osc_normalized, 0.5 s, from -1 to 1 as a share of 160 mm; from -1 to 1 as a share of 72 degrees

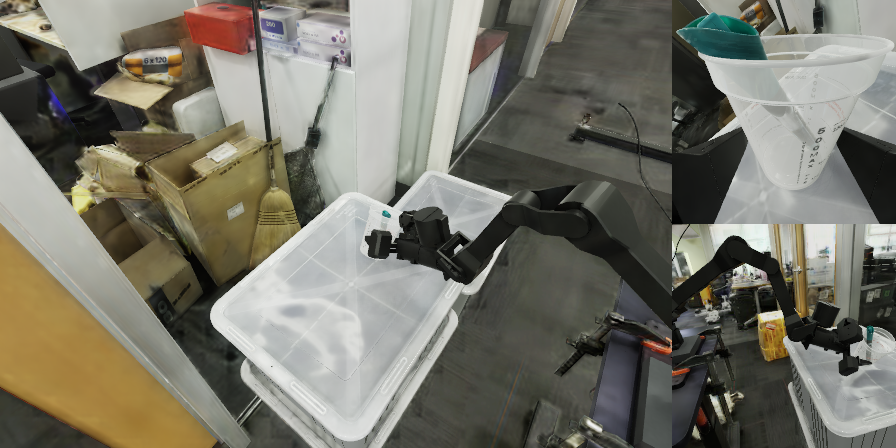R 582 -132 84, 89 -20 -41, -41 -75 -52, 77. Camera 306 399 729, 44 -56 -70, -82 -57 -5

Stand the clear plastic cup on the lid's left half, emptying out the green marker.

[-0.398, 0.328, 0.081, 0.673, 0.034, -0.176, -0.73]
